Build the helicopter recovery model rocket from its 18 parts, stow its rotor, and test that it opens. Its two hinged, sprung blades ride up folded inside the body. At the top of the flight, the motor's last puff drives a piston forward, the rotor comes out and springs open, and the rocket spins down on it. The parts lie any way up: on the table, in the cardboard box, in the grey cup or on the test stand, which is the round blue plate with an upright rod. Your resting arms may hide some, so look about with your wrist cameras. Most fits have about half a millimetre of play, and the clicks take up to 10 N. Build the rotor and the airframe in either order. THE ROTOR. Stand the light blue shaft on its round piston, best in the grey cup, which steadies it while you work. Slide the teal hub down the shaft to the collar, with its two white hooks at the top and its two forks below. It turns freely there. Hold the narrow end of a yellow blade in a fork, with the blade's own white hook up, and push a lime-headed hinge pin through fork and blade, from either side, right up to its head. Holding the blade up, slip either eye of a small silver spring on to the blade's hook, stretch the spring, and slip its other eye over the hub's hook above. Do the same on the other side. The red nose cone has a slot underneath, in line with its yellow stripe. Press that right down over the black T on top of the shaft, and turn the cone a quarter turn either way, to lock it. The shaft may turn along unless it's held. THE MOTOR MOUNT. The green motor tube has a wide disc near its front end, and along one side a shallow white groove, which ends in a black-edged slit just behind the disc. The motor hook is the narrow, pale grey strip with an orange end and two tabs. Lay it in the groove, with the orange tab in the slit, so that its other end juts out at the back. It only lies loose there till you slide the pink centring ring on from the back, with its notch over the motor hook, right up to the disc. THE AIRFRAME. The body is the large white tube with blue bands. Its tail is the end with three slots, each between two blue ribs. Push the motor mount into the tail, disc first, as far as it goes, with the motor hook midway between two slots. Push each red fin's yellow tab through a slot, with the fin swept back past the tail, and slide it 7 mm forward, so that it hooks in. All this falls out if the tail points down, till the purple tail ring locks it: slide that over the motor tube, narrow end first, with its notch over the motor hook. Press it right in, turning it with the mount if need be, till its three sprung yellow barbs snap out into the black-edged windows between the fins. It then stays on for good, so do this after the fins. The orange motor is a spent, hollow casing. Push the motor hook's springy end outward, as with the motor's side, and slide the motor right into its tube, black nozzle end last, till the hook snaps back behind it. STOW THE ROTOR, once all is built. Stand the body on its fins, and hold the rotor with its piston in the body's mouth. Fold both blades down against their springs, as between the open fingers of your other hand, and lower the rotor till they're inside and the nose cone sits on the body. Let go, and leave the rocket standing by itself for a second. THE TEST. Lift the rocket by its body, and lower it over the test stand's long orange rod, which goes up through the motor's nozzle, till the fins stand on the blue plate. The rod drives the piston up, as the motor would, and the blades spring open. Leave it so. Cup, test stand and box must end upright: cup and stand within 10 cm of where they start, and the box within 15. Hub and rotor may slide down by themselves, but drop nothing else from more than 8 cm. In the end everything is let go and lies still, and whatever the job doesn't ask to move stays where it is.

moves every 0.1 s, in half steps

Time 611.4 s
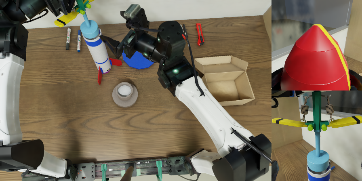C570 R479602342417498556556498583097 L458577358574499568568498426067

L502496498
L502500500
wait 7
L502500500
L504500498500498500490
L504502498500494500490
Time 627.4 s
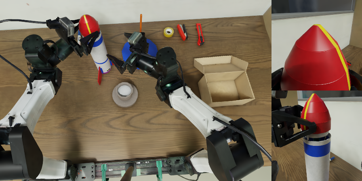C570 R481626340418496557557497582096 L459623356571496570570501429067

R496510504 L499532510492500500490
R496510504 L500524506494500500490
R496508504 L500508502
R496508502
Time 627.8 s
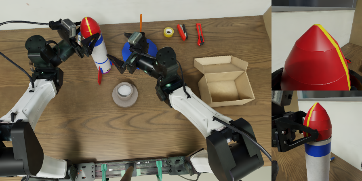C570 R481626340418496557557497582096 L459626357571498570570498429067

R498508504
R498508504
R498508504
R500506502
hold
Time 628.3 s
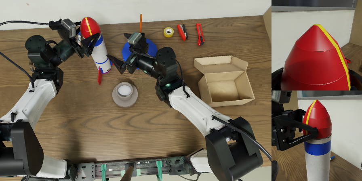C570 R481627341418497557557497582096 L459626357571498570570498429067

hold
hold
L500500500500500500527
L500500500500500500527
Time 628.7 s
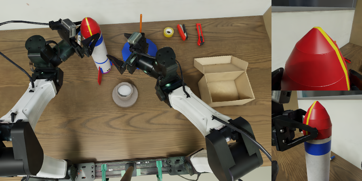C570 R481627341418497557557497582097 L459626357571498570570499429082

L500500500500500500522
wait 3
L499486490504502500500
L497470478508504500500
L488472467508504500500
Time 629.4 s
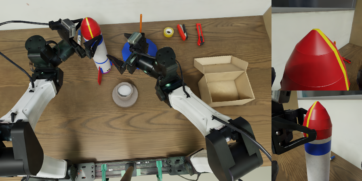C570 R481627341418497557557497582097 L459626357571498570570499429093

L478474457506504500500
L467476450506502500500
L467478450506502502500
L472482455
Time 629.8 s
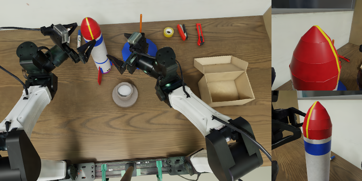C570 R481627341418497557557497582097 L453625351571497571571499429093

L478484461504504502500
L486486467
L489490475
L491494482502502500500
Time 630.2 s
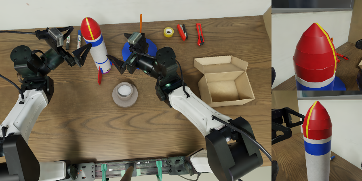C570 R481627341418497557557497582097 L451626349571498570570499429093

L489498483
L489498485500500500500
L489500487
L491498489
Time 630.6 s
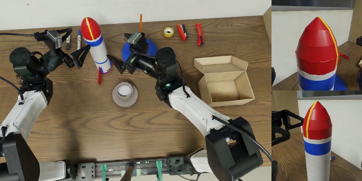C570 R481627341418497557557497582097 L449627348571498571571498429093

L493496490
L495492490
L497494490
L499494490
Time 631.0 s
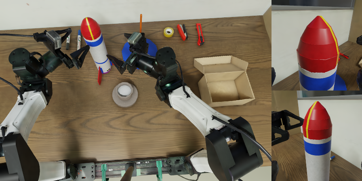C570 R481627341418497557557497582097 L448628348571498571571498429093

L499492490
L498492492
L498490492
L500490492
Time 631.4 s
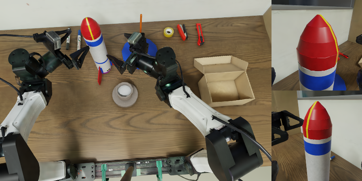C570 R481627341418497557557497582097 L448628347571498570570498429093

L500490494
L500494498
hold
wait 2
R482524505498496498500 L492504494
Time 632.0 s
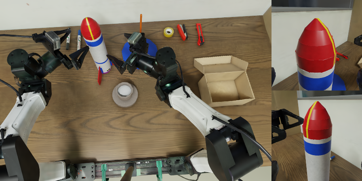C570 R481627341418497557557497582097 L448627346571498570570499429093

R464548508496492498500 L487508485
R465548510496494498500 L489508485
R459552518500494500496 L481512477498502498500
R455542526508494502500 L472516468
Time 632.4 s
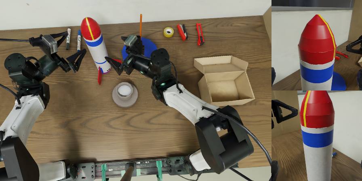C570 R477636344417499556556498583094 L445628344571497571571499429093

R458546528506494502500 L472518466
R459552524504494500500 L476518467
R461542520508494502500 L480516467
R459550518508492502500 L476518467
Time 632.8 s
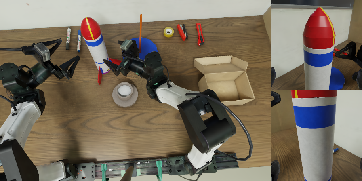C570 R473648348416499555555499584093 L439631339570497571571499430093

R465542514506494502500 L483516475
R468546508504492500500 L491512482
R468538504508492502500 L495508486
R468540504508492502500 L495506488
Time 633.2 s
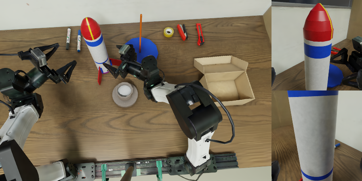C570 R470658349416499554554499584093 L437633336571497571571498429093

R470540502506492500500 L495506490500502502500
R472526501506492500500 L496506492
R472510505508494502500 L498504494
R470502508510496505500 L500504496
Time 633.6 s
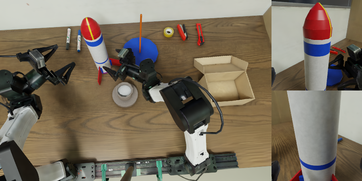C570 R469665350415500553553500585093 L436633334571497570570498429093

R472502509510498505500
R474504509508498502500
R475504511506498502500
R475500513508500502500
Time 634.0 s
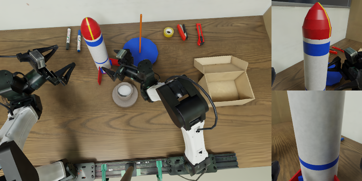C570 R467668351415500552552499585093 L436633334571497570570498428093

R477498511508500502500
R482496507506500502500
R488492507
R488488507506500502500
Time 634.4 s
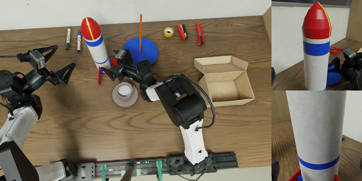C570 R466669351415500552552499585093 L436633334571497570570499428093

R488488507506500502500
R488488507506500502500
R488488507506500502500
R488488507506500502500
R490492505
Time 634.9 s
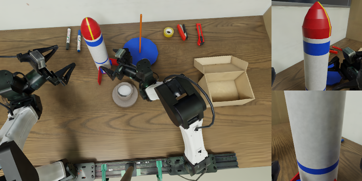C570 R466668352415498552552499585093 L436633334571497570570499429093

R492498502
R494500500
hold
hold
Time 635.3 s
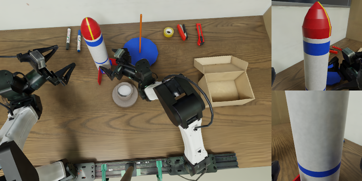C570 R465668352415498552552498585093 L436633334571497570570499428093

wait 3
R490500505
R482500509
R469500516
R467506518
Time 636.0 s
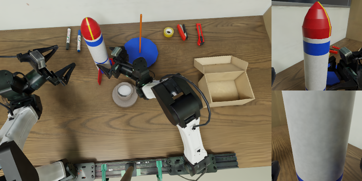C570 R461667354414496552552497586093 L436633334571497570570499429093

R469508518
R475508515498500498500
R481508513
R485506511
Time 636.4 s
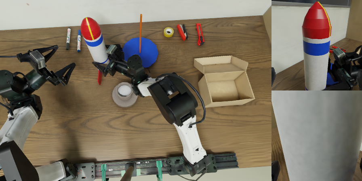C570 R457667356414496551551497586093 L436633334571497570570499428093

R486506509
R486508509
R488508507
R490508505
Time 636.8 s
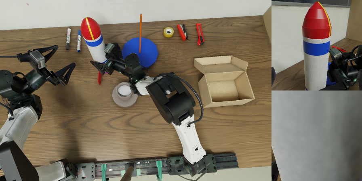C570 R454667358414496551551497586093 L436633334571497570570499429093

R492508506
R494506504
R498508502
R500510500
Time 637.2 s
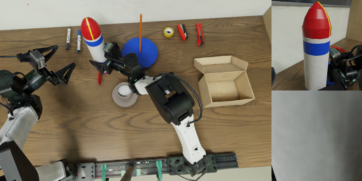C570 R453666358414496551552497586093 L436633334571497570570499428093

R500510500
R500510500
R500508500
R500504500
hold
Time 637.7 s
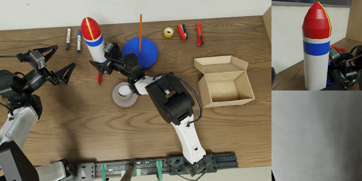C570 R453667358414497552552497586093 L436633334571497570570499428093

R500500500498500500460
R500500500500500500460
R500498500500500500460
R500498500500500500460
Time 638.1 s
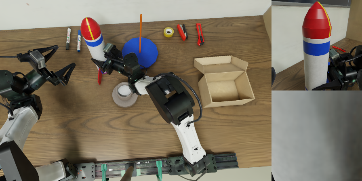C570 R453668358414498552552498586068 L436633334571497570570499429093

R500498500500500500460
R500498500500500500460
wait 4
R500460500504500502490
R502420498510500507490
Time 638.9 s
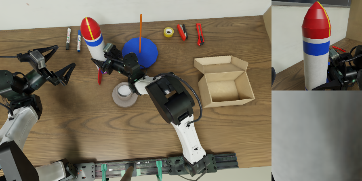C570 R453668358414498552552498586068 L436633334571497570570499429093

R513382515510500507490
R525346529508500508490
R525350525511500511490
R521358517519500517490
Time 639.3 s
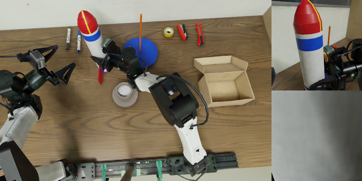C570 R453666360415507552552501585068 L436633334571497570570499428093

R521322517523500519490
R517322515523498519490
R517324511527498521490
R518332509531498524490
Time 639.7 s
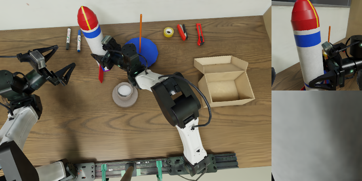C570 R454664362415509552552502585068 L436633334571497570570499428093

R516336505529498522490
R514336503529498522490
R512336503529498522490
R512342503529498522490
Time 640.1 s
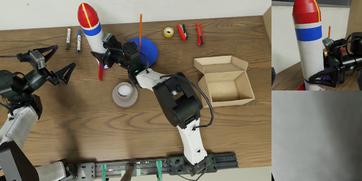C570 R455658363415505552552501586068 L436633334571497570570499429093

R512326507525500517490
R516328505515500511490
R518340505508500506490
R522354499506502504490
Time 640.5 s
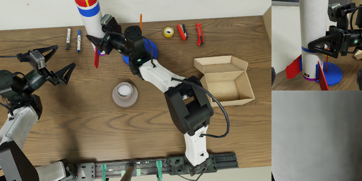C570 R456632365414496551551497586068 L436633334571497570570499429093

R524368495
R527376489
R531374488
R540372492
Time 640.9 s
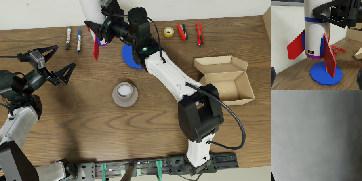C570 R460614364414497552552498586068 L436633334571497570570499428093

R548368498506502502490
R555400523502502500490
R558434543496502498490
R568448546
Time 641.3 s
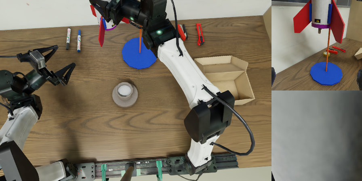C570 R471594367415496553553497585068 L436633334571497570570499429093

R572458548494502498490
R567490552492500498490
R559522557488500495490
R555548563484498493490
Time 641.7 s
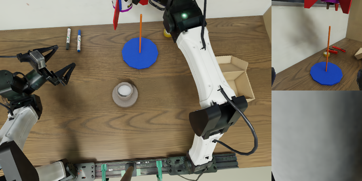C570 R485579370416492554554494584068 L436633334571497570570499429093

R554572571482498493490
R554580571484498495490
R551582567484500495490
R535576558484500497490
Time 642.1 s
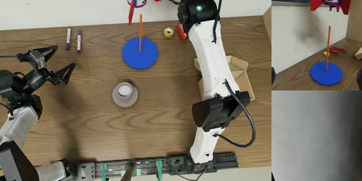C570 R496581377416494554555494583068 L436633334571497570570499429093

R517578549484498497490
R506582544484498497490
R500586544484498497490
R502590546482502497490
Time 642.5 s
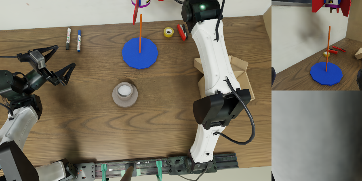C570 R499582378415494553553494584068 L436633334571497570570499429093

R504596548480502497490
R503600550480504497490
R503606552478504497490
R500604548478504497490
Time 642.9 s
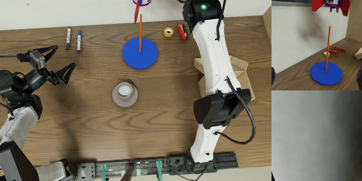C570 R500582378415492552553492585068 L436633334571497570570499429093

R496598544480504497490
R496594544480504497490
R496590542480504497490
R496588540480504497490
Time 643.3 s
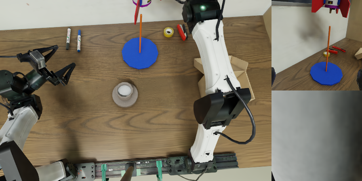C570 R500583379415492552553492585068 L436633334571497570570499429093

R496588540480504497490
R496590542480504497490
R496590540480504497490
R496580538482504497490
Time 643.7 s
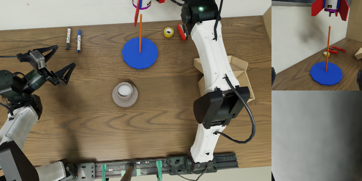C570 R499588381415495552553495585068 L436633334571497570570499429093

R496560530486504497490
R499532518492504498490
R500504504
R500486494
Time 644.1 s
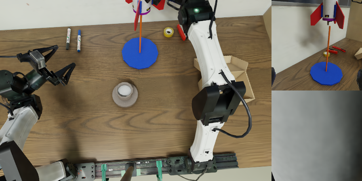C570 R500596385416499555555501584068 L436633334571497570570499429093

R498484492
R498484492
R496496494
R492508494
R494516492504498498490
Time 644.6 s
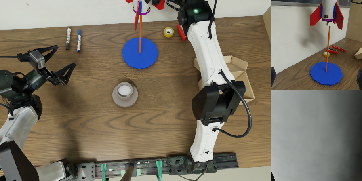C570 R500598385416499555555500584068 L436633334571497570570499429093

R495520488
R497508484
R497498482508498500490
R497500482506498500490
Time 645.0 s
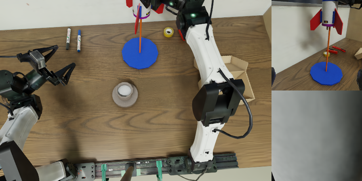C570 R499602385416499554554499584068 L436633334571497570570499429093

R497508486
R499510490
R498516492
R498520494
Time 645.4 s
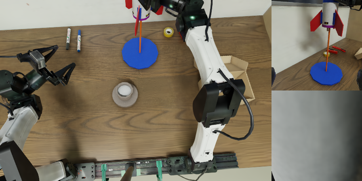C570 R499604384415498553553499585068 L436633334571497570570499429093

R500516494
R502512496
R504502496
R504488494506504500490
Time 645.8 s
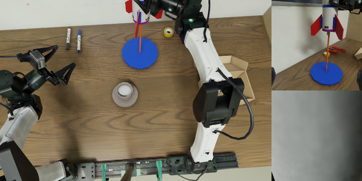C570 R499608384415500553553501585068 L436633334571497570570499429093

R502486494506504500490
R502486494506504500490
R504480494506504500490
R504480494506504500490
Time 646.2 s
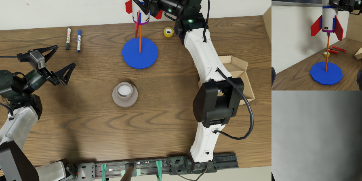C570 R499609385415500553553501585068 L436633334571497570570499429093

R504480494506504500490
R502480494506504500490
R502478494506502500490
R500480492
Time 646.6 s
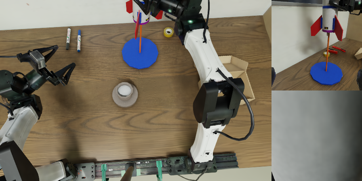C570 R499609385416500554554501584068 L436633334571497570570499429093

R500482492
R500484494
R500490496
R500496498
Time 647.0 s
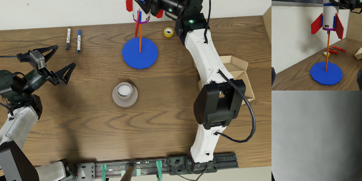C570 R499606384416499554554499584068 L436633334571497570570499429093

hold
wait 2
R498510500
R494522498
R494544498
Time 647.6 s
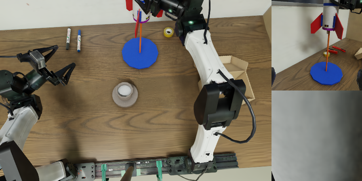C570 R499606383416497554554497584068 L436633334571497570570499429093

R494564500
R494590508492498500490
R491610516486498497490
R491606518484498497490
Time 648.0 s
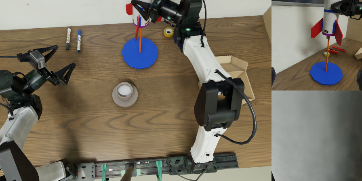C570 R499613382416495554554495584068 L436633334571497570570499429093

R491618522482498497490
R491636526478500497490
R491656528474500497490
R490646530472500497490
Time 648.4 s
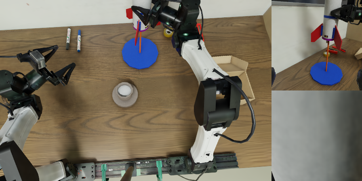C570 R499620382416496554554495584068 L436633334571497570570499429093

R491656528470498496490
R491660524472498497490
R491644520474498497490
R493644524470500496490
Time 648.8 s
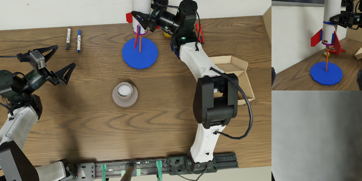C570 R499625382416496553554495584068 L436633334571497570570499429093

R493640524470500496490
R493660522470500496490
R493652520470500496490
R493648522468500494490
